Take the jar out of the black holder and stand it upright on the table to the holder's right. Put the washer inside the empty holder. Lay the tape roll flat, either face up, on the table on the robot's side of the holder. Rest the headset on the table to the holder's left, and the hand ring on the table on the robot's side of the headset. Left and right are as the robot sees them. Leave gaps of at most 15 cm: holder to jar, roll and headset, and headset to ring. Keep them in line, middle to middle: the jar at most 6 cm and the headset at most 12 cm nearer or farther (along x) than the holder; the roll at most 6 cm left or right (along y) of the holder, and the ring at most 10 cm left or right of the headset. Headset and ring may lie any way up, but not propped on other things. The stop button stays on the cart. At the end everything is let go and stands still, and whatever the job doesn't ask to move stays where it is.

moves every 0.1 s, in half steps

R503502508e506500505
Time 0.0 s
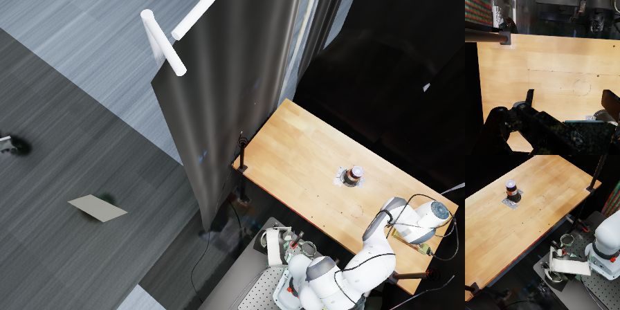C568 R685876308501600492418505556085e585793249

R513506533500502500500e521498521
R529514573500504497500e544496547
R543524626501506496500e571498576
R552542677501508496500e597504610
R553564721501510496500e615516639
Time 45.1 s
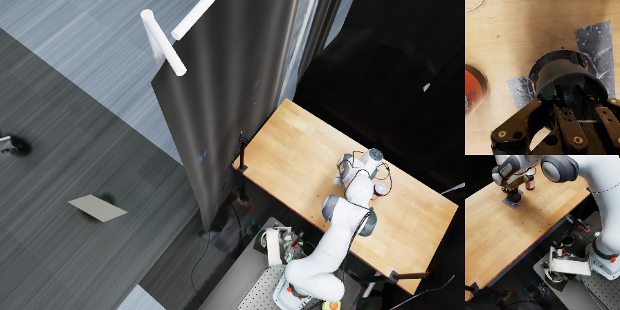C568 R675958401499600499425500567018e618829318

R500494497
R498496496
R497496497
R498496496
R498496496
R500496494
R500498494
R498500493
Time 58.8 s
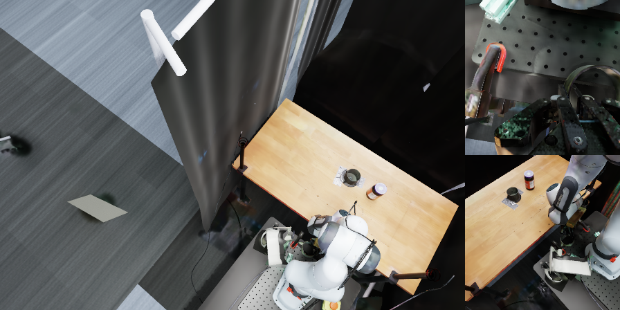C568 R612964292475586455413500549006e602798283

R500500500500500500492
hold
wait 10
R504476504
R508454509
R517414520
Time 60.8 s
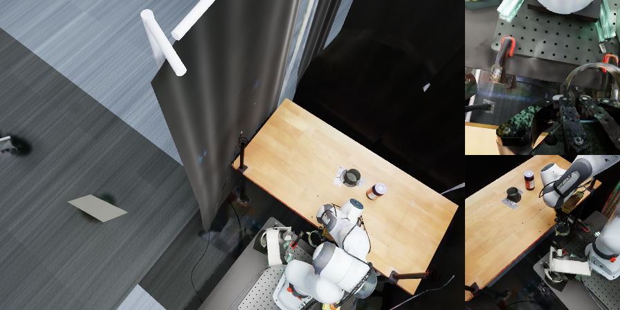C568 R620942305475588461413497549004e595793264

R567480581498506490497
R549498554495506493497
R548510558494506495497
R549514565494506495497
R555516580495508493497
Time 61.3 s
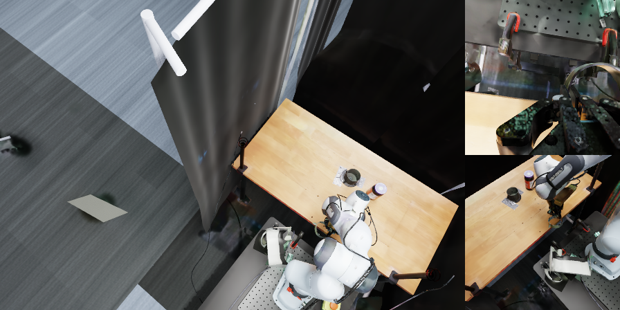C568 R628939317478591464414499551004e597794269

R542516567494508495497
R544518571496508496497
R544520577497508495497
R549520589498508493497
R538518571497506495497
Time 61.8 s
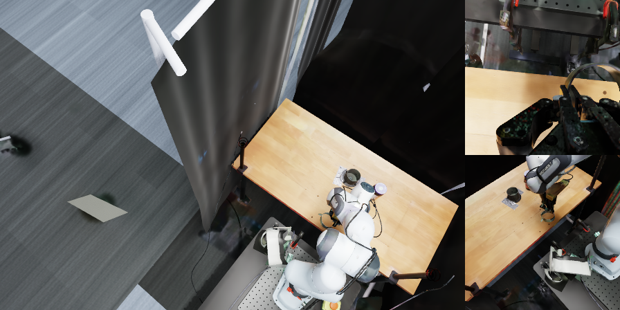C568 R636939329480592467415500553004e600796277

R540522575497506495497
R542524580497508495497
R550524592498508493497
R539522574497508495497
R540524575497508495497
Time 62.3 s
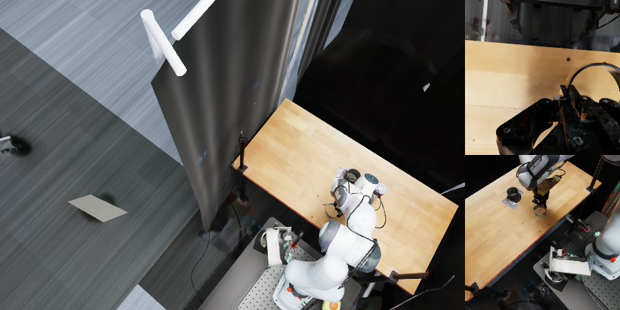C568 R643940341482594470416501554004e604799285

R542526580497508495497
R548524588498508493497
R537524570496506496497
R537528573496508496497
R542532577496508496497
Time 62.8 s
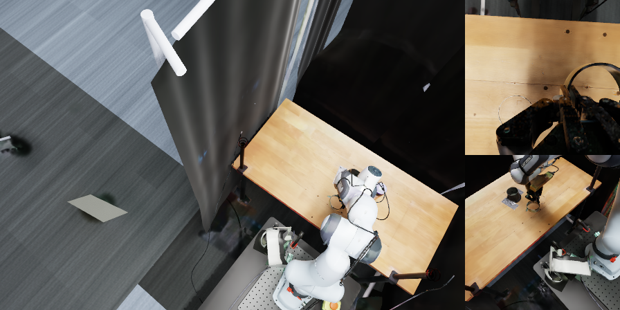C568 R651940353484595473417502556004e607803292

R548534588497508495497
R535532569496508496497
R531556562496508496497
R526574552494508498497
R526584552494506498497
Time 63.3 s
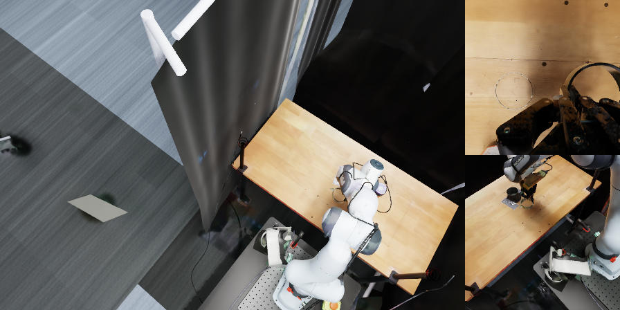C568 R656944363486596475419503558004e610809300

R523578544497506497497
R518578534497506497497
R513572525497506497497
R508568518
R505562515
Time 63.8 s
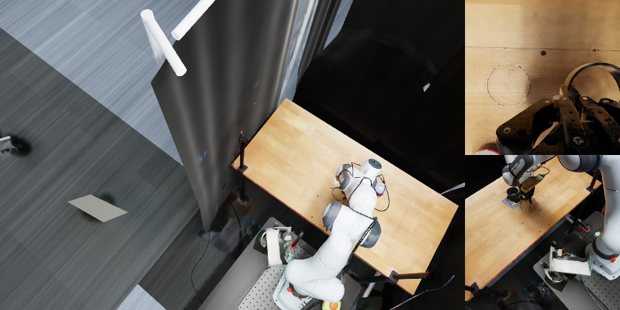C568 R658953366486596474419503558004e614815306

R504556514
R504550514
R505548512
R505548512
R504548511
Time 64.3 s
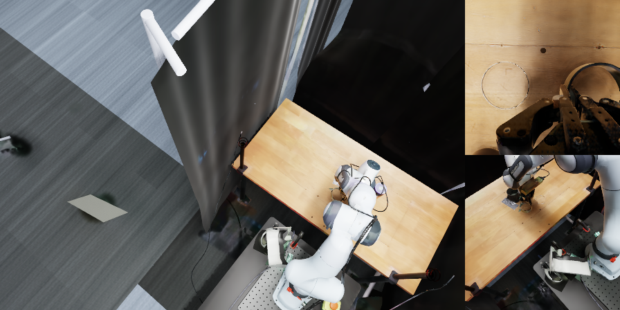C568 R659957367486596474419504559004e615817308

R504546511
R502540513
R502534513
R502530513
R502530510
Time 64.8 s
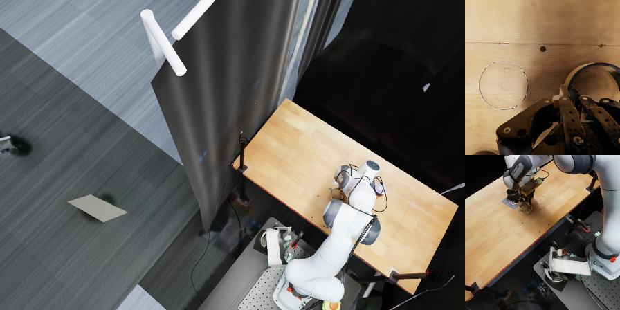C568 R659959367486596474419504559004e615818309

R502530510
R501528508
R502520507
R502510504
R501508501
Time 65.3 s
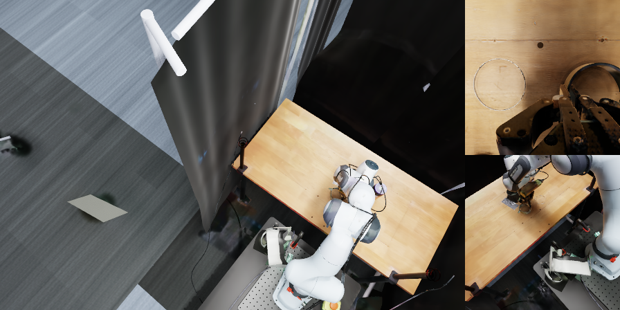C568 R659962368486596474420505560004e616820311

R500508500
R500508500
R501508499
R501508499
R501508499
R501508499
R501508499
R500508500
R501508499
R501508499500498500540
R501508499500498500540
R501506499500498500540
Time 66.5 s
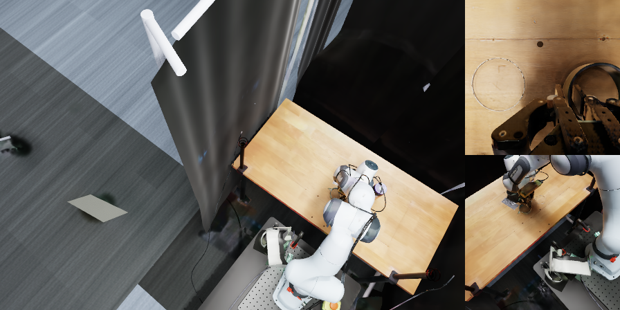C568 R659963368486595474420505560021e616821311

R501500499500498500540
R500490500500498500540
R500486500500498500540
R499486499500498500540
R497488495500498500531
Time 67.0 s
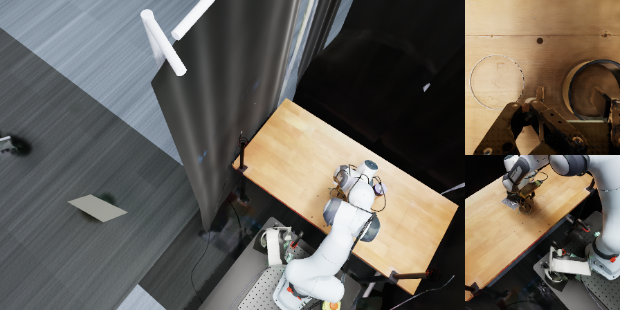C568 R659964369486596474420505560068e616821312

R495490493500498500522
R497490492499498501512
R495492490
R495494490
R495498490
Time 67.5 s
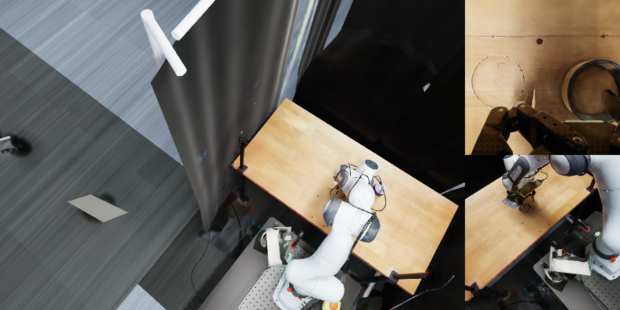C568 R659963369486596474420505560085e616821311

R497500492
R498500493
hold
hold
hold
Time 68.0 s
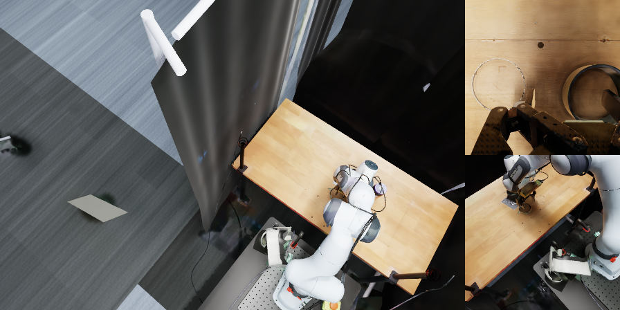C568 R659963368486595474420505560085e616820311

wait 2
R501474501
R501450501
R491408498497502497500
R483376495494504495500
R457390486485510490500
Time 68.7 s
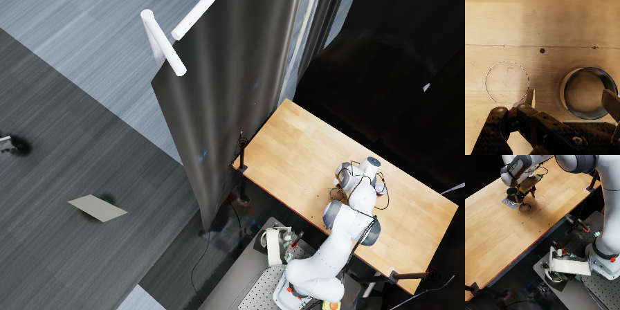C568 R658951367486595471419506559085e613816307

R432416477478516483500
R422452474475518480500
R413478471472518478500
R415490470467520477500
R429494472472520478500
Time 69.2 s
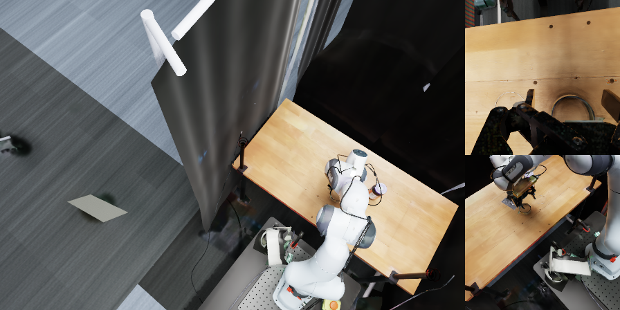C568 R643941362492590456425523562085e605810303

R429492475472520478500
R428490473470520476500
R435490477473518476500
R429488480473518476500
R424490481472520475500
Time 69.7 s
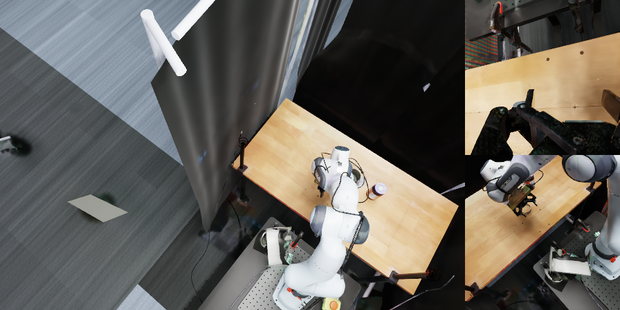C568 R629938356497581441434543562085e600810305

R431492484473518476500
R428494487472518475500
R424496489469518475500
R433500494472516478500
R426502496470518476500
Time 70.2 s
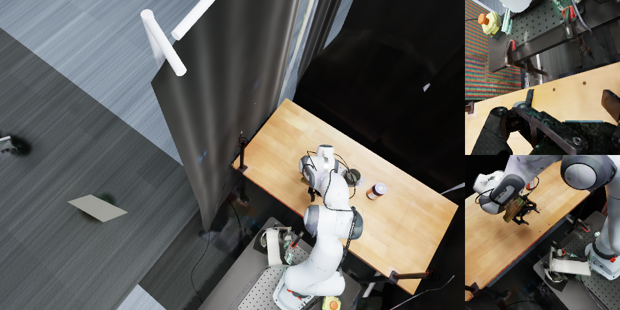C568 R615934349500568427445561557085e595811308

R420502496470520476500
R423502499473520479500
R415502500472520478500
R409502497469520478500
R415504500472520480500
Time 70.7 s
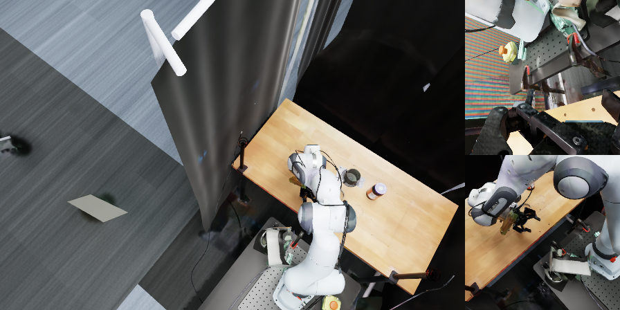C568 R602931344501553415458577548085e591815313

R411504498470520479500
R406504497469522478500
R415504500473520479500
R409506500472520478500
R405504496470520476500
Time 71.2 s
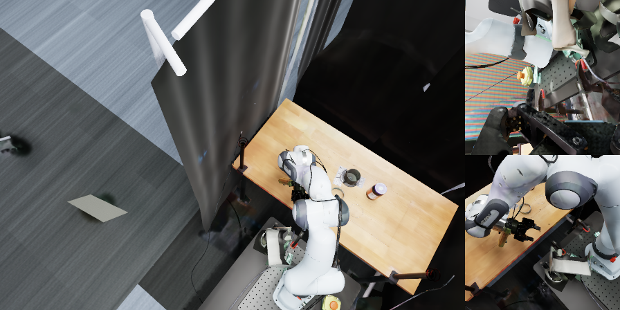C568 R587928339497537407471589536085e587821318

R412504497472518478500
R408506496472518478500
R403504495469518478500
R409506497472518478500
R412506497472516478500
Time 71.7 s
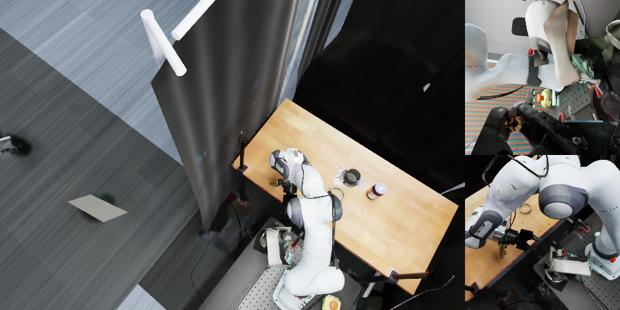C568 R572926335492520402484596521085e583827323

R416508498473516479500
R422508501475516480500
R431510503478514483500
R439510505482512484500
R448512507485510487500
